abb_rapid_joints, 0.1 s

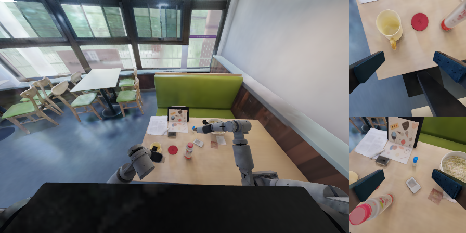R joints -69 91 85 -103 11 85 -12, 572 -207 240, 60 22 -77, 34 -94 -1, 94. L joints -92 -111 155 -113 25 117 -36, 349 121 193, 34 -9 -94, -27 -96 0, 94. Torso joints 311. Base. Camera 57 1 843, 73 0 -68, 1 -100 1
T_ROB_R: MoveAbsJ [-68.6,90.7,85.3,-103.2,10.9,85.5,-11.8], vmax, fine, tool0;
T_ROB_R: g_MoveTo 94.0;
T_ROB_L: MoveAbsJ [-92.1,-110.7,155.4,-113.4,25.3,117.1,-35.8], vmax, fine, tool0;
T_ROB_L: g_MoveTo 94.0;
Set_torso [311.0];
Set_base [0.0,0.0,0.0];

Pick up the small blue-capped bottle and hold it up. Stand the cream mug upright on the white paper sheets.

Set_base [10.0,0.4,0.0];
